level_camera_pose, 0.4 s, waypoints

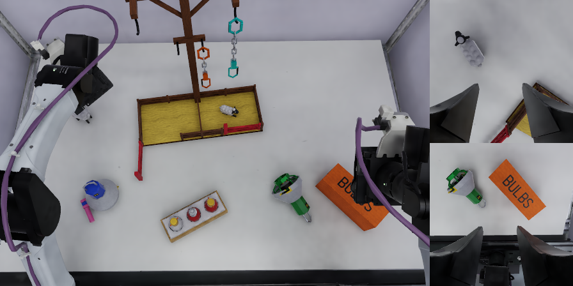R 287 650 168, -1 87 49, 100 0 1, 48. L -339 766 443, -39 78 48, 73 -6 68, 61. Camera 899, -2 93 37, 100 2 0
R572662292499587549600500501048 L415692361461578548573494568061

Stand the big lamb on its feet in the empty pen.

L398702360442578523539502592062
